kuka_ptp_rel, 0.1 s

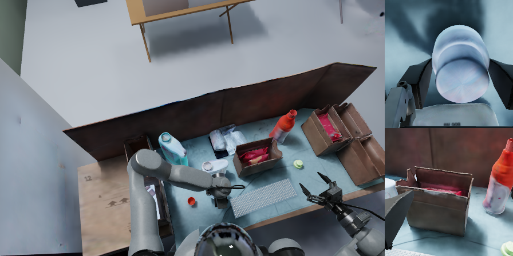R joints -92 72 102 118 24 -30 -81, 301 -436 328, 88 40 -25, 42 -91 1, 98. L joints 155 84 -89 -104 11 16 62, 324 -53 23, 13 1 -99, -9 100 0, 58. Camera 57 55 1307, 47 0 -88, -5 -100 -2

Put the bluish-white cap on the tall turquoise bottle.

L: PTP_REL {A1 -2.62, A2 -1.84, A3 -1.74, A4 -2.35, A5 -1.73, A6 -0.86, A7 1.61}
L: GRIP(17.5)
